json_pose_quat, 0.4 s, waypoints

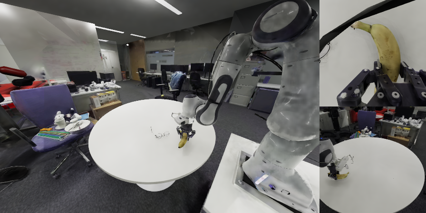R 401 37 43, -1 0 -100, -93 -36 1, 38. Camera 168 542 571, 63 -64 -44, -72 -70 0
{"arm": {"position": [0.401, 0.037, 0.043], "rotation": [0.001, 0.825, -0.565, -0.004], "gripper": 0.038}}

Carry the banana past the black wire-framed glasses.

{"arm": {"position": [0.403, 0.036, 0.066], "gripper": 0.037}}
